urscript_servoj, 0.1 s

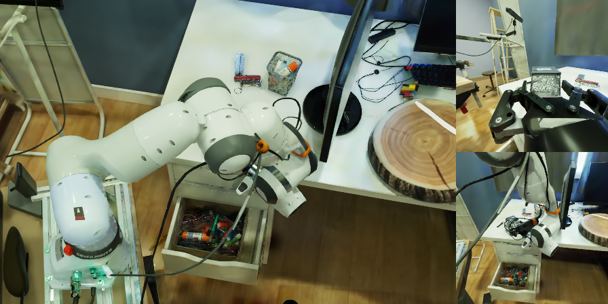R joints 6 61 4 -105 71 88 15, 374 335 80, -46 89 1, 89 46 0, 88. Camera 183 -659 1476, 12 55 -83, 98 -21 0
servoj([0.1119, 1.0618, 0.0721, -1.8362, 1.2375, 1.5301, 0.2611])
rq_move(0)

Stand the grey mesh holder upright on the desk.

servoj([0.1407, 1.0899, 0.1029, -1.8372, 1.3040, 1.5899, 0.2478])
rq_move(1)
